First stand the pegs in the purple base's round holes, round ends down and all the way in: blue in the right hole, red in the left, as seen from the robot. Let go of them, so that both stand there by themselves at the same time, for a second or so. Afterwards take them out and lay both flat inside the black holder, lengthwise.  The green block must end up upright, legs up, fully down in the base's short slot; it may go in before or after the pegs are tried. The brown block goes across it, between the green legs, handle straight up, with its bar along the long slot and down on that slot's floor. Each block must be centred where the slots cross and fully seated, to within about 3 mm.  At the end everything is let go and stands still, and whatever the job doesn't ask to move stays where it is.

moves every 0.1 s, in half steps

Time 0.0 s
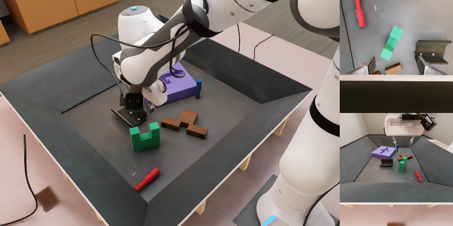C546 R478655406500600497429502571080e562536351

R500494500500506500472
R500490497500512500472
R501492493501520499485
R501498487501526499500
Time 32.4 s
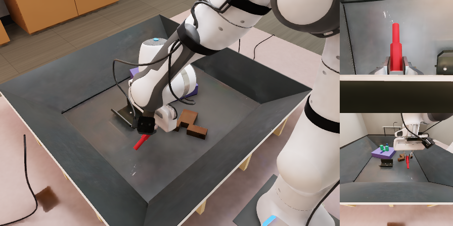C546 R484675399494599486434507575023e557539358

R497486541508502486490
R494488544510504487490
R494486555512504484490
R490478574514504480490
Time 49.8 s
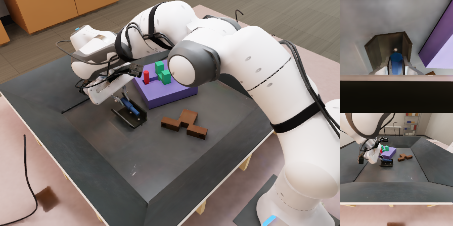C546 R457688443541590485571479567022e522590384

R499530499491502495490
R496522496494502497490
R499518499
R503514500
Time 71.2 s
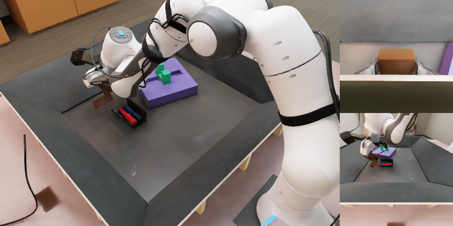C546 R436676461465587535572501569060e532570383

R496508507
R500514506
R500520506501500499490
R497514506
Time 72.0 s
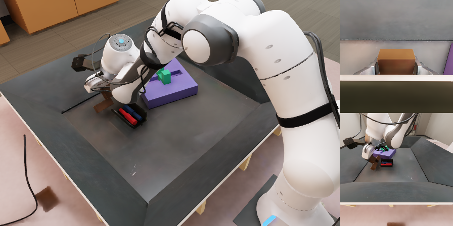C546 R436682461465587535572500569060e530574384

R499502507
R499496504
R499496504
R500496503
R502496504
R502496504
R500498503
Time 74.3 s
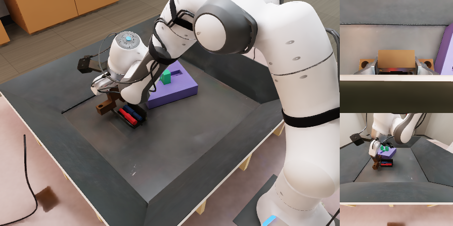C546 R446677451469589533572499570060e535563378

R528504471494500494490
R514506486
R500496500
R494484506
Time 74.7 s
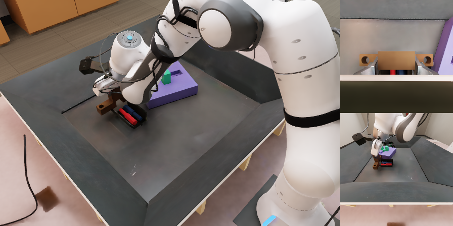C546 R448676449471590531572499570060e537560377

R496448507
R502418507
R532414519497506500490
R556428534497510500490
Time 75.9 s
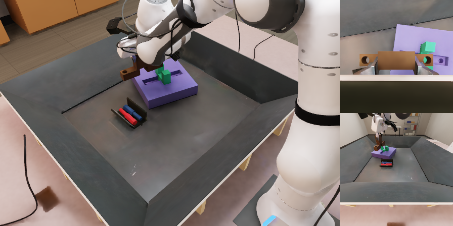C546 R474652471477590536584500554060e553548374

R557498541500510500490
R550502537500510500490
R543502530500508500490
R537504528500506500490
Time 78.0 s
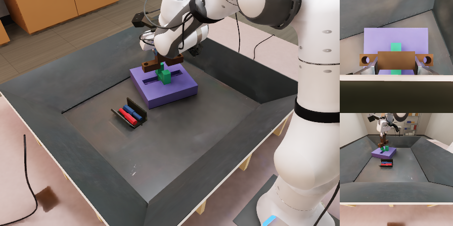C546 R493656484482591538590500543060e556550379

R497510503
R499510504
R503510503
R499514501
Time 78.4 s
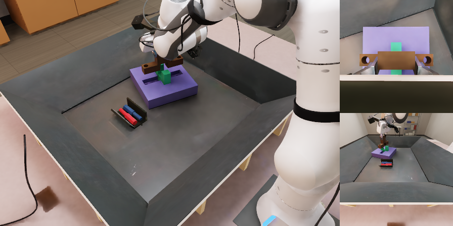C546 R493658484483591538591500542060e555551380

R499514501
R499512501
R501510501
R501512501
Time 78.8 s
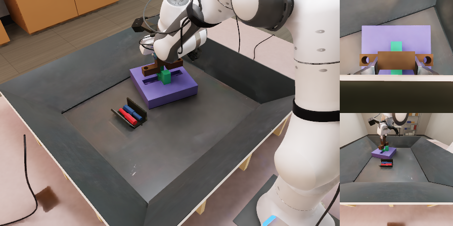C546 R493661484483591538591500542060e554552381

R500514500
R499512501
R499512501
R500512503
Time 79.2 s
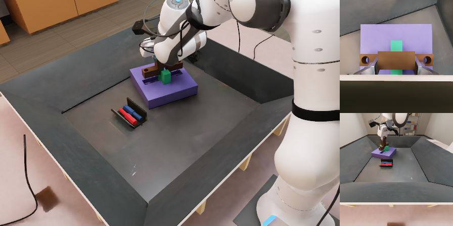C546 R493663484483591538591500542060e554553382

R500512503
R499514501
R499512501
R499512501
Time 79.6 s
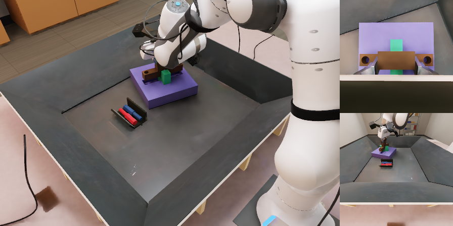C546 R493666484483591538591500542060e553554383

R500512503
R500512503
R500512503
R499512501
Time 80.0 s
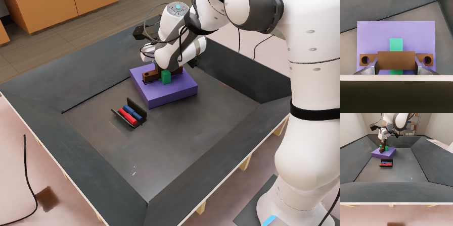C546 R493668484483591538591500542060e552555384

R499514501
R499512501
R500512503
R500512503
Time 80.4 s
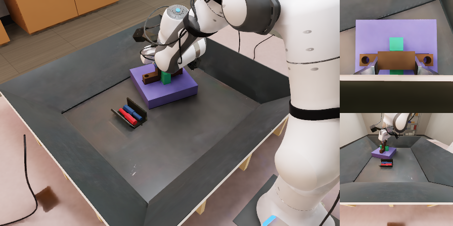C546 R493671484483591538591500542060e551557385

R499514501
R499514501
R499512501
R500510503
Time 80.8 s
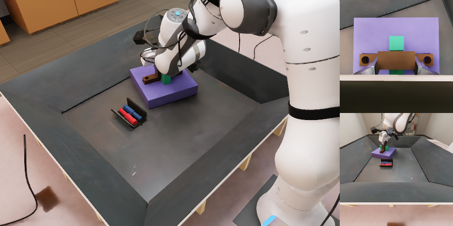C546 R493674484483591538591500542060e550558386

R500512503
R499514501
R499512501
R499506501
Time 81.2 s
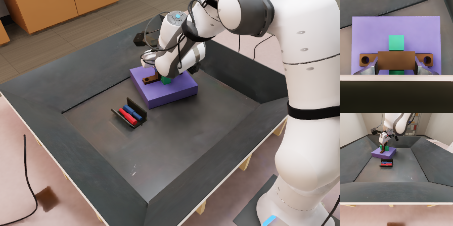C546 R493675485483591538591500542060e550559387

R500506500
R500506500
R500506500
R500506500
R500506500
R500506500
R500506500
R500506500499500499520
R500506500499500499520
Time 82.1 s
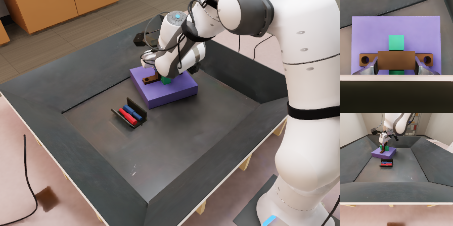C546 R493676484483591538591499542069e550559387

R500504500499500499517
R499496501
R500494500
hold
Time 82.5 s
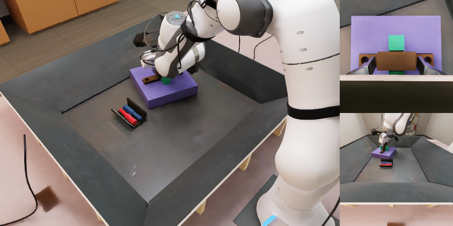C546 R492676485483591538591499542079e549559387

hold
R501484499
R501470499
R501440499
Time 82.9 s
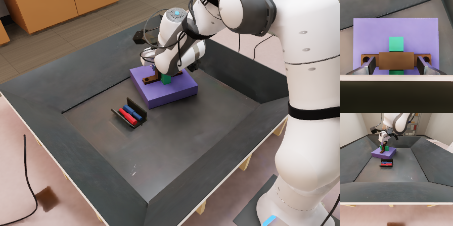C546 R492672485483591538591499542079e551557385

R501424496
R504412490
R507410484
R507426484
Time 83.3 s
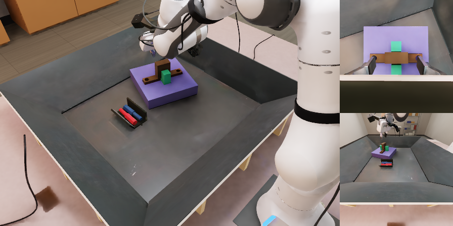C546 R493653483484591538591499542079e556549377

R507442487
R503476494
R501496499
R499506501
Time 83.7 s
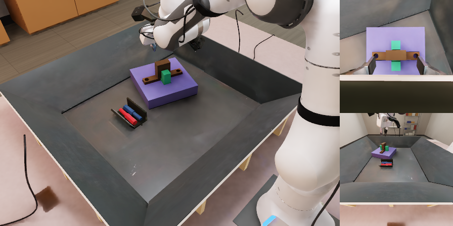C546 R494648482484591537591499542079e558546374

hold
hold
hold
hold
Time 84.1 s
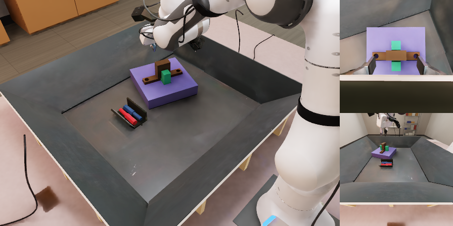C546 R494648482484591537591499542079e558546374

hold
hold
hold
hold
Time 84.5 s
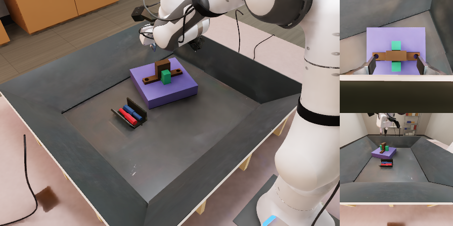C546 R494648482483591537591499542079e558546374

hold
hold
hold
hold
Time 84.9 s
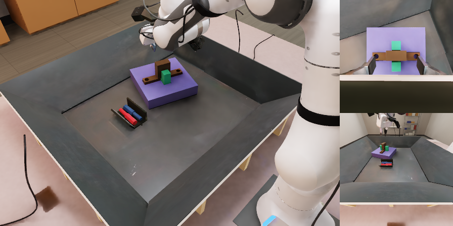C546 R494648482483591537591499542079e558546374

hold
hold
hold
hold
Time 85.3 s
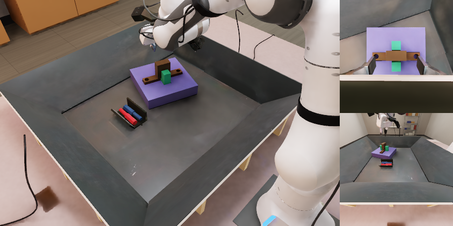C546 R494648482483591537591499542079e558546374

done
